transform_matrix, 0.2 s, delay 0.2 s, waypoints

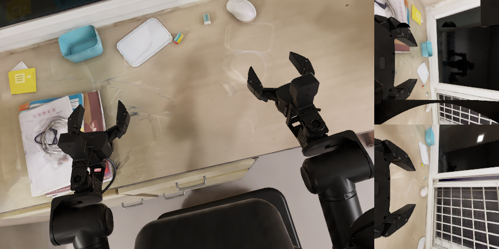R 477 -245 141, 95 11 -30, 12 -99 -1, 108. L 482 232 138, 95 -15 -28, -15 -99 0, 108. Camera 136 -33 879, 28 6 -96, -22 -97 -12
right matrix: 0.298 0.115 0.947 0.477 0.027 -0.993 0.112 -0.245 0.954 -0.007 -0.299 0.141; gripper: 0.108
left matrix: 0.277 -0.155 0.948 0.482 -0.045 -0.988 -0.148 0.232 0.960 -0.002 -0.281 0.138; gripper: 0.108

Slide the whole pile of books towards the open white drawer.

right matrix: 0.402 0.152 0.903 0.473 -0.027 -0.984 0.178 -0.241 0.915 -0.095 -0.391 0.139
left matrix: 0.288 -0.197 0.937 0.478 -0.187 -0.971 -0.147 0.269 0.939 -0.132 -0.317 0.140; gripper: 0.099
